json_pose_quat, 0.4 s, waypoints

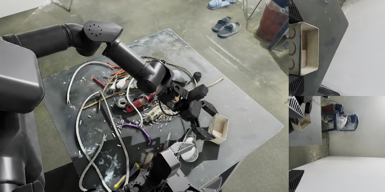R 476 -225 232, 94 16 -29, 16 -99 -2, 108. L 664 -65 35, 61 -55 -56, -67 -74 0, 103. Camera 183 -428 897, 26 57 -78, 92 -40 1
{"right": {"position": [0.476, -0.225, 0.232], "rotation": [0.054, -0.800, -0.059, -0.594], "gripper": 0.108}, "left": {"position": [0.664, -0.065, 0.035], "rotation": [0.167, 0.826, -0.316, 0.435], "gripper": 0.103}}

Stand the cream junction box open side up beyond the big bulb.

{"left": {"position": [0.659, -0.060, 0.025], "rotation": [0.164, 0.829, -0.318, 0.430], "gripper": 0.100}}
